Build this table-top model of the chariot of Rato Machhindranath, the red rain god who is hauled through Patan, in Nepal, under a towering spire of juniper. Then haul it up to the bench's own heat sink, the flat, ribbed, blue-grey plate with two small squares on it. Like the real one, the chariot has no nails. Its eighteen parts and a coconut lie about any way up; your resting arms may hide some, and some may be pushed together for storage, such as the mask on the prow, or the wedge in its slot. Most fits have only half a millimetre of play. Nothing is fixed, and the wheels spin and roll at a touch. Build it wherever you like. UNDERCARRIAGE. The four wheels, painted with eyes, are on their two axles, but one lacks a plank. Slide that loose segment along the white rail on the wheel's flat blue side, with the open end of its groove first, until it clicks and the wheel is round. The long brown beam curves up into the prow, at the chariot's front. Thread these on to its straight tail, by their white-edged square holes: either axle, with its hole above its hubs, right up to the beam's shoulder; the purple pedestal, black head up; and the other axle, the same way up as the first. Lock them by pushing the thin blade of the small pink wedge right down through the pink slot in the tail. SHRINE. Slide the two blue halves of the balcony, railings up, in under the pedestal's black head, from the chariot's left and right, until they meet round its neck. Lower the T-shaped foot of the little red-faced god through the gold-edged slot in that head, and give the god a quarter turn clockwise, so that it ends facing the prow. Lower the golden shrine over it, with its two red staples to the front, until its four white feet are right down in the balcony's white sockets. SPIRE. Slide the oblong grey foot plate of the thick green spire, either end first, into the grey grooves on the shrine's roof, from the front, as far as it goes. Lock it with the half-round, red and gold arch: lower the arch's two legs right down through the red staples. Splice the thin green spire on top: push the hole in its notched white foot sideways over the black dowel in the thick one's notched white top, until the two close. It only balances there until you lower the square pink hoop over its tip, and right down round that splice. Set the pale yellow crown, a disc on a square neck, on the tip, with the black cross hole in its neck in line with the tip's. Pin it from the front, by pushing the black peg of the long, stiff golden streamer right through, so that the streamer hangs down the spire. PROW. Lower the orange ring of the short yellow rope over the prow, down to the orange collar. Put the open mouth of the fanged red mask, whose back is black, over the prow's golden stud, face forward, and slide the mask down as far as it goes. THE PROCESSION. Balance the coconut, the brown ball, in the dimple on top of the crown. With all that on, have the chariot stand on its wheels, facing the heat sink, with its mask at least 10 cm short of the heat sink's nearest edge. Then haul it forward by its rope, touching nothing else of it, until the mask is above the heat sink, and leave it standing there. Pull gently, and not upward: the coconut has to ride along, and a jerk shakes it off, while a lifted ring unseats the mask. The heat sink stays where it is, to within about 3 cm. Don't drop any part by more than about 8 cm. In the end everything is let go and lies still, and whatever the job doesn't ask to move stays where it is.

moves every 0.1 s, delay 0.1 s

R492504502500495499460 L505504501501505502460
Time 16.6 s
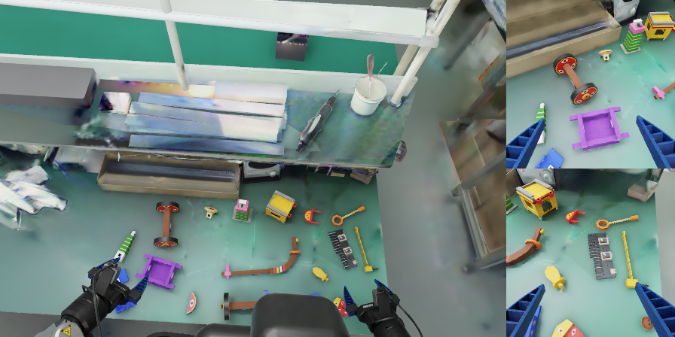C563 R595801296483557581598500521102e594735179 L415777303535560572590500456102e425751201

R484507505500490498460 L511508502501510504460
R467515510499480497460 L522515504502521508460e480488505
R454521514499472495476 L530521506503529512469e472484510
R446524517499467494488 L535527504502533513481
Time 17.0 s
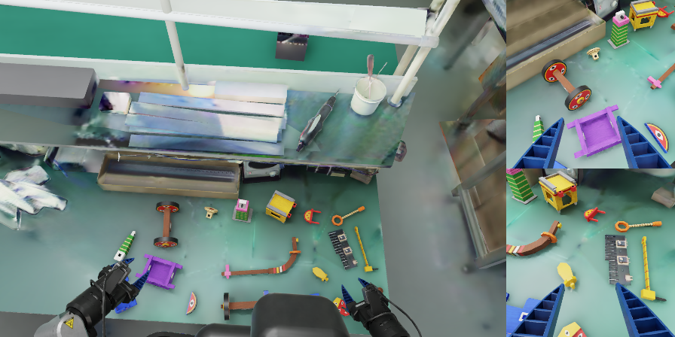C563 R585805298469558575591496541054e600737184 L421781305544562565578510438053e420749204

R442525519499465494500 L537527505502534513492
R441525520500463494500 L537527507503535514500e471489533
R442525520500463494500 L537526507504535514500e469485536
R443525520499464494500 L537527504503535515500
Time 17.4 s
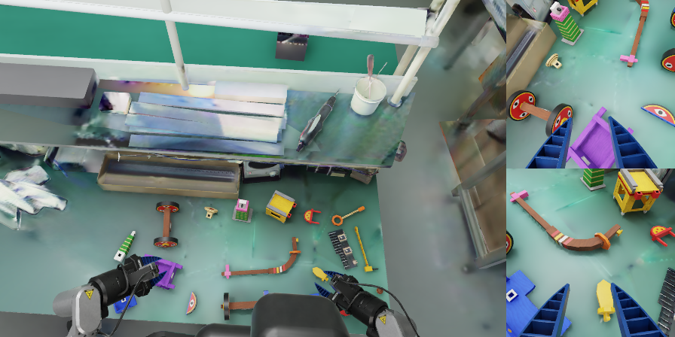C563 R562816303442563551559490580046e610746206 L435792308557570542535525410040e409746215

R443524521500464493500 L537527506503535515500
R445523520500466493500 L537526507503536514500e484491556
R447521519500468494500 L536526507503536514500e488489559
R461515515500476496500 L535527506504536515500
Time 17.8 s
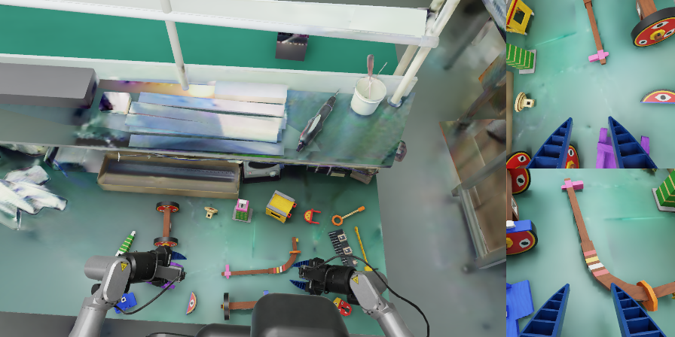C563 R540826309430570518513487598046e609754235 L450803310556581516481531407040e402743235

R474509512500484498500 L536526507504536515500
R488505505500493499500 L537525508504535515500e517501563
R495501502 L538525508504535514500e524500562
L535526508504536515500
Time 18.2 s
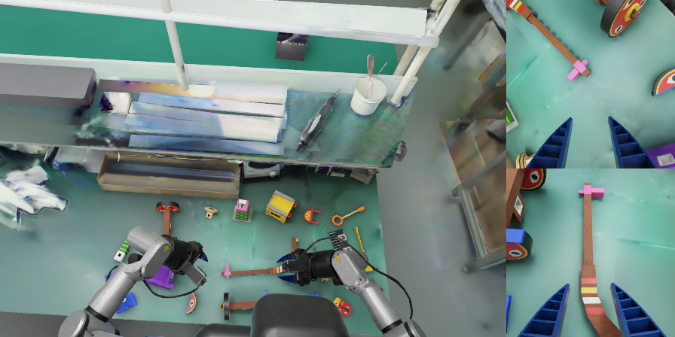C563 R531830313430571505493487599046e602756251 L464814313539592496433525431040e406744258

L536525508504536515500
L536523508504534514500
L534522507503533513500e547497545
L525517506502524510500e535491536
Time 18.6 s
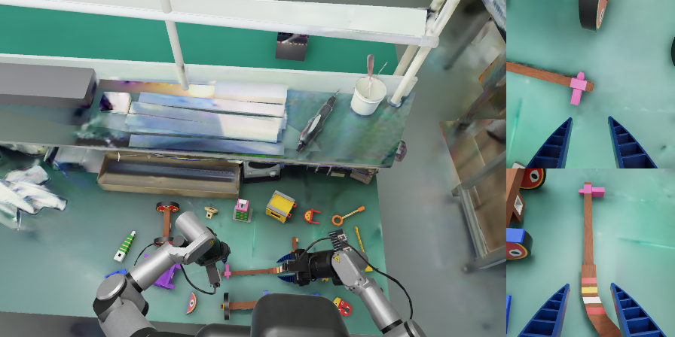C563 R531830312430572505493487599046e602756251 L477825316514598486404510474040e422746278

L516511505502516507500
L507505502501508503500
L503501500
hold
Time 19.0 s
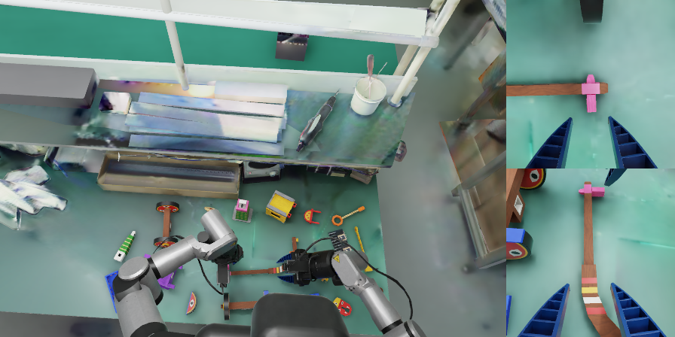C563 R531830312430572505493487599046e602756251 L483829318504599487400503493040e431744287

hold
R496505500500500500488 L499507499500499501489
R492509500499500500488 L498513498500499501489
R488514500499500500492 L500520496500499501493
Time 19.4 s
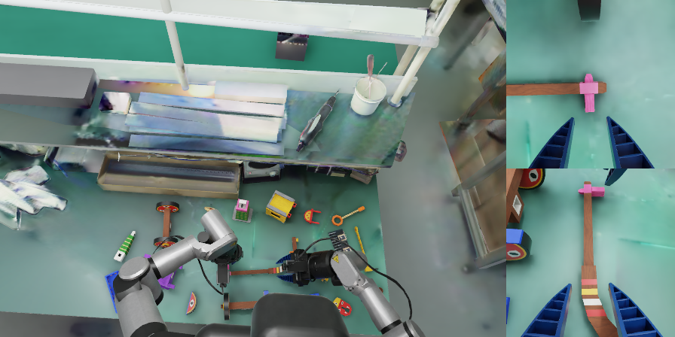C563 R529831312430572505493487599039e601757251 L483830318503599487400502493033e432745287

R485515503 L500523495e504498504
R487513501 L501519495e503495506
R491509501 L498513498
R496505501 L499506500
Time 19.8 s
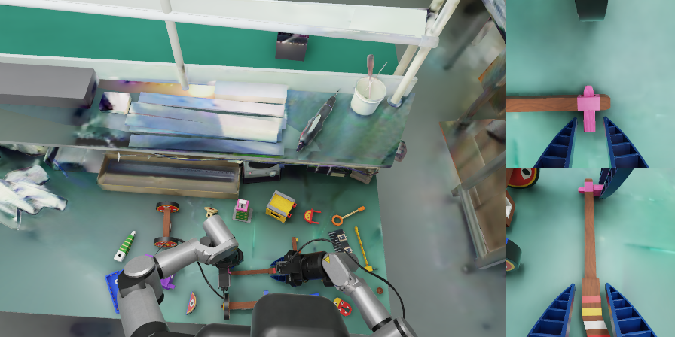C563 R524836312430572505493487599034e597759253 L483838316502599487400501492029e433745288

R499501501 L501502499
hold
hold
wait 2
R501500501500500499475 L501501499500500500471
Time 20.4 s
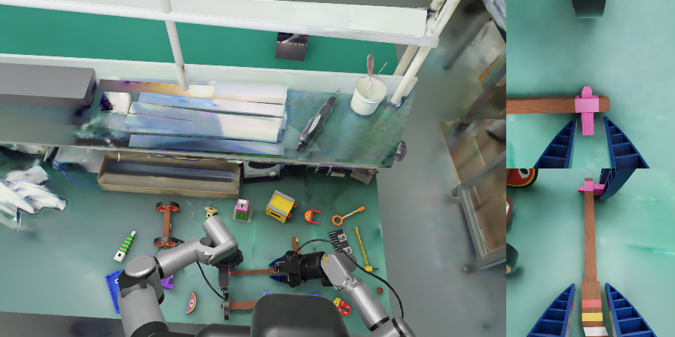C563 R524837312430572504493487599034e596759253 L483839316502599487400501492029e433745288

R501501501500500499475 L501501499500500500471
R499500500500499500485 L500500500500500500484
R499500500500499500490 L500500499500500500489
R499500500500500500490 L500500499500500500490
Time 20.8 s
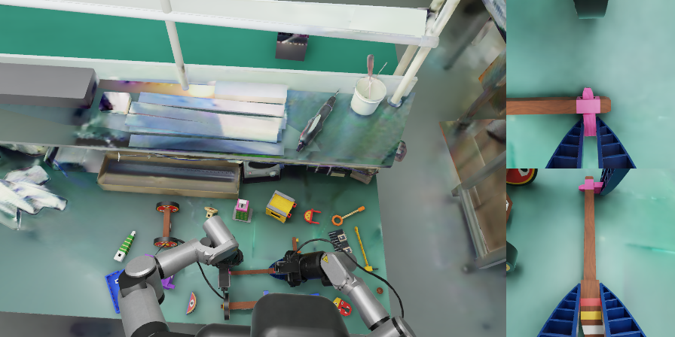C563 R524837313431572504493487599020e596759253 L483839316502599487400501492012e434745288

R499500500500500500490 L500500499500500500490
hold
L500500500
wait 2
L500500502
L499500505
L499499511
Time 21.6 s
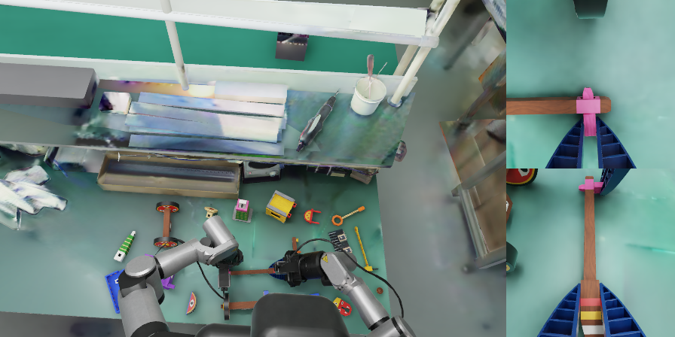C563 R524837313431572504493487599020e596759254 L483839316502599487400501492012e434745288

L499498516
L500497518e507490511
R501500498 L499496519e507488512
R501500498 L499496519
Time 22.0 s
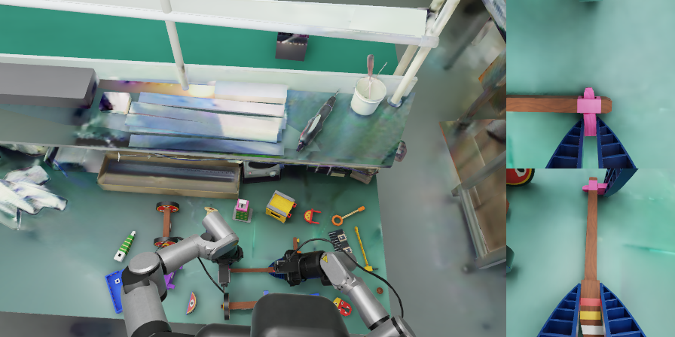C563 R524837313431572505493487599020e596759254 L483839320503599485400501492012e436743290

R501501497 L499497516
L501498507
L501498504
L501498503
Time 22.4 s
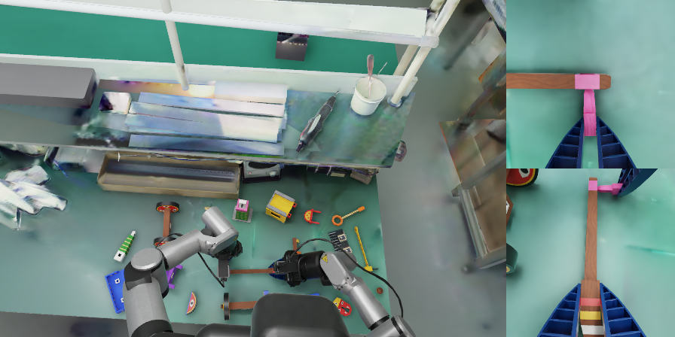C563 R523837313431572504492487599020e596759254 L482838324502599486400501492012e437742292

L501498503
L501498503
L501499502
hold
hold
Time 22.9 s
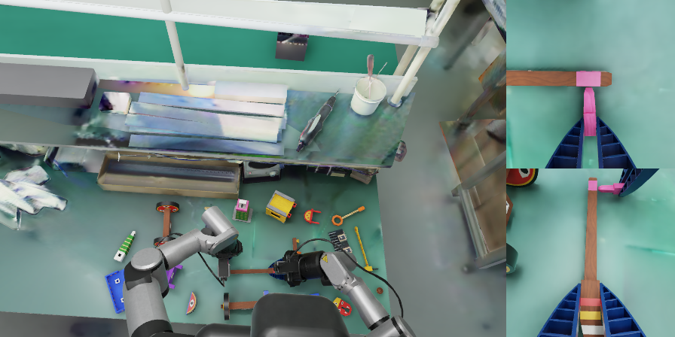C563 R524837313431572504492487599020e596759254 L482838324502599487400501492012e437742292

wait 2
R500500500500500500519 L500499503
R500500500500500500519 L500498507
R499499501500500500514 L500496510499495499490
R499499501 L499495511499490499490
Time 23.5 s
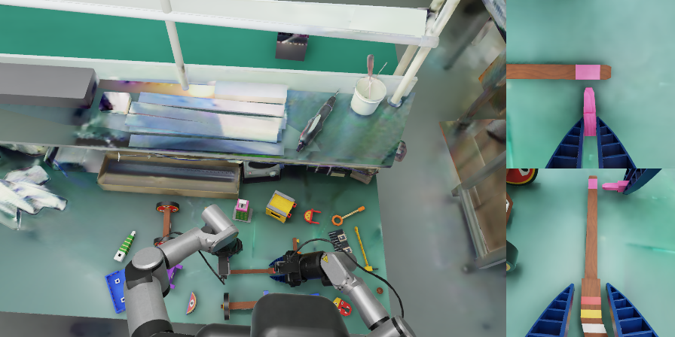C563 R524837312431572504493488599037e596759253 L482837326503599487400502491012e438741293

L497496507499479499490
L496497502499470499490
R504494500 L494499498498466498490e482498494
R508489500 L494500497498465498490e480499493
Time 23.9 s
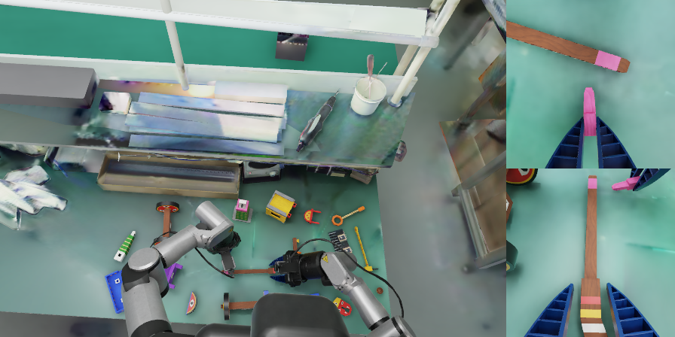C563 R524837313431572504493487599038e597759253 L482836329509599488409503458012e436741292

R518479500502501502500 L492500496498464499490
R524471500503502504500 L493500496498464498490
R532462504507504508500 L493499497498464498490
R534454508510506512500 L493500496498464498490
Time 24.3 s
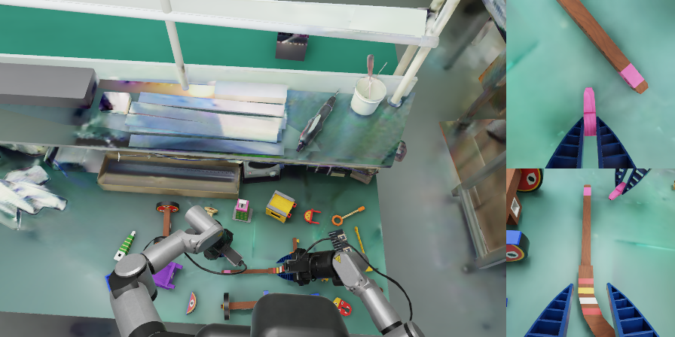C563 R531827314427568508495483598038e603756249 L480835328518598492444504417012e428741288

R538451510512509514500 L494500496498464498490
R539449511514509515500 L493500496498464498490
R540449511514509515500 L493499496498464498490
R540449512513509516500 L493500496498464498490e488512477
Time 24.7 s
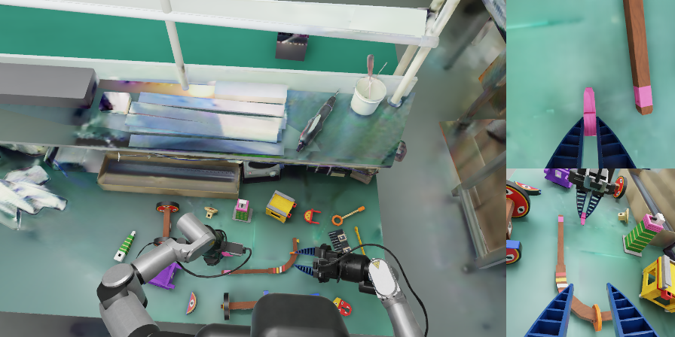C563 R545806319416548527511466594038e611753237 L478835327523597501495502400012e422743281

R538451511512509515500 L494502496499468499490e493514478
R536455511511509514500 L496505495498472499490
R526467507508506511500 L498509495499482499490
R518479505506505507500 L498512497500491499490
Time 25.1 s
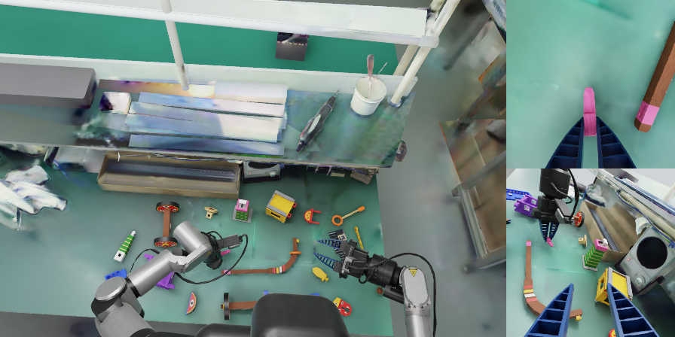C563 R559786324413524542529455585038e612753230 L476836326522597509538500408012e419747274

R508490502503502503500 L500511498499497499490
R502497500 L499507499
L500503499
hold
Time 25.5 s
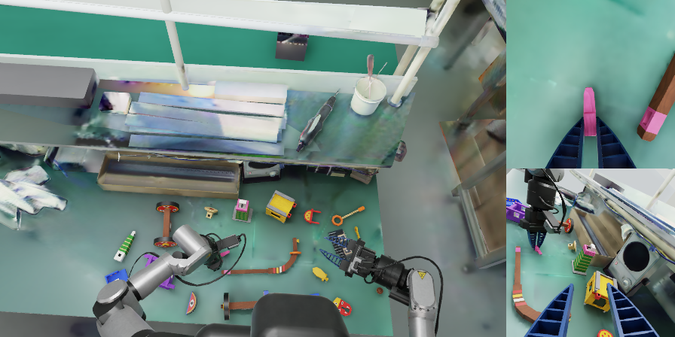C563 R562782325413518546533453582038e611753229 L475839326523597510543499410012e419749273

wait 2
L500501499500500500514
L500501499500500500514
L500501499500500500512
hold
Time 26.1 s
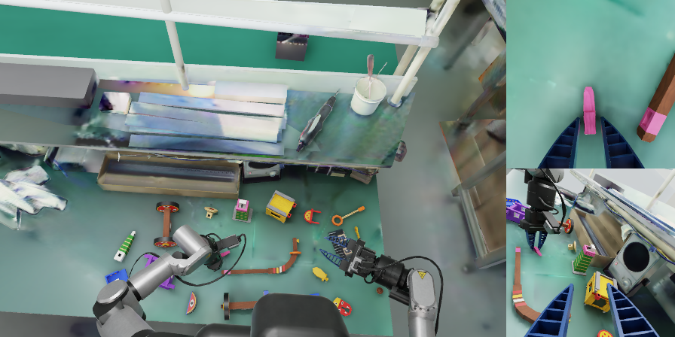C563 R562782325413518546533453582038e611753229 L475839326523597510543499410024e419749273

hold
hold
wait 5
L499495500500500500522
L498491499500500500522
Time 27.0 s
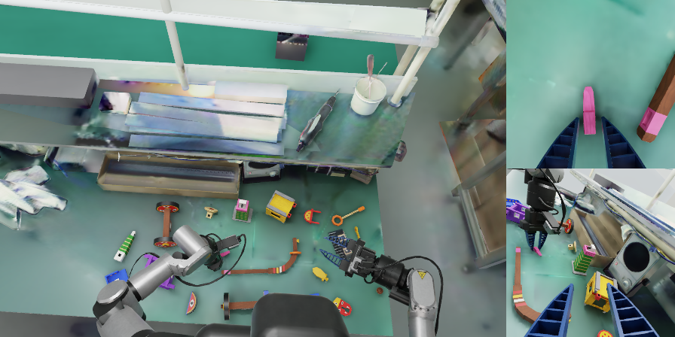C563 R562782325413518546533454582038e611753229 L476839326523597510543499410029e419749272

L500484498501501500513
L504479496501502499500
L521482492503506496500
L535488489504509494500
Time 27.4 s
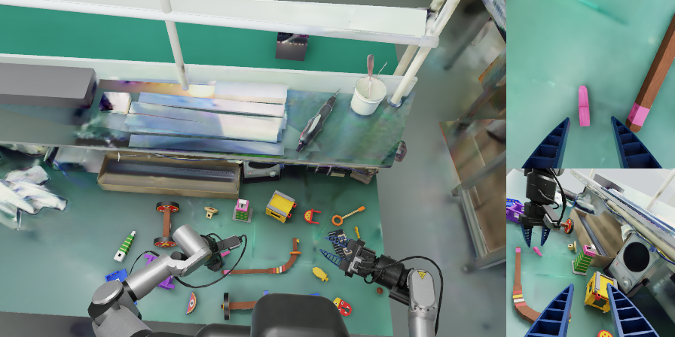C563 R562782325413518546533454582038e611753229 L478833324525596511540500409046e417748272

L550495484505512492500
L557498482505514491500
L560500480505515491500
L560499482506514491500e525521494
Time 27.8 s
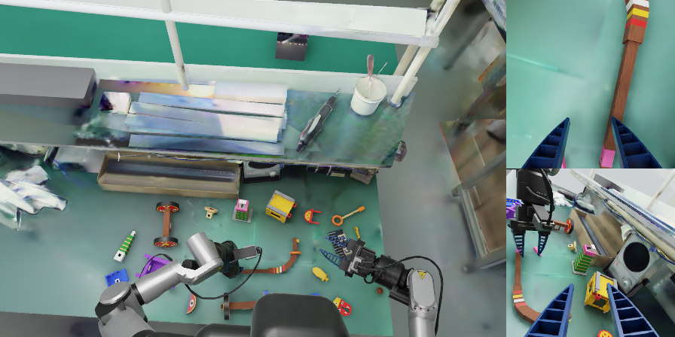C563 R562782325413518546533454582038e611753229 L498831319537592512524503403046e422752271

L557498484506513492500e526520493
L552499484505512492500
L536500489503509494500
L524501493502506496500
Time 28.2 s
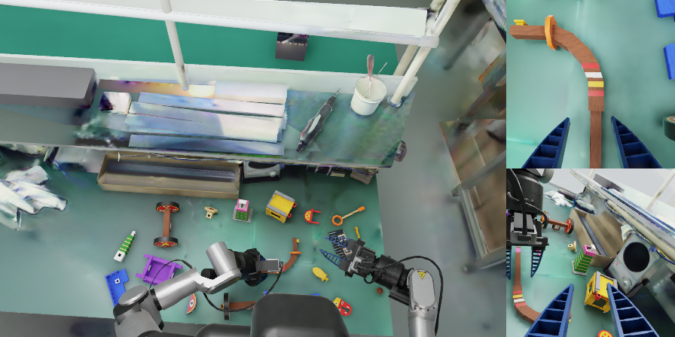C563 R562782325413518546533454582038e611753229 L520830313550586512507510401046e431758270

L511500498
L503500499
hold
hold
